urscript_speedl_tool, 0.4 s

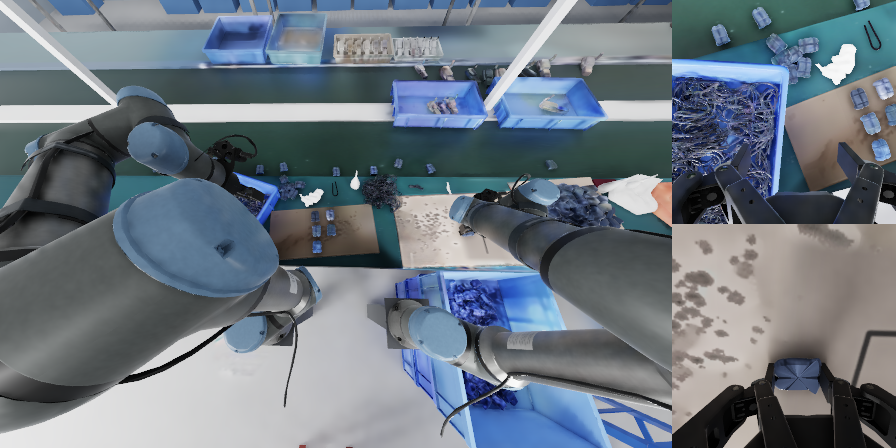R 528 743 259, 0 100 -1, 99 0 13, 47. L -297 540 316, 6 97 24, 96 1 -28, 87. Camera 759, -2 93 37, 100 2 0

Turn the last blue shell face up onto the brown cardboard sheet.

speedl(in_tool([0.000, -0.001, -0.018, 0.00, 0.00, 0.00]), a=5) # right
rq_move(232) # right
speedl(in_tool([0.000, 0.000, 0.000, 0.00, 0.00, 0.00]), a=5) # left
rq_move(0) # left
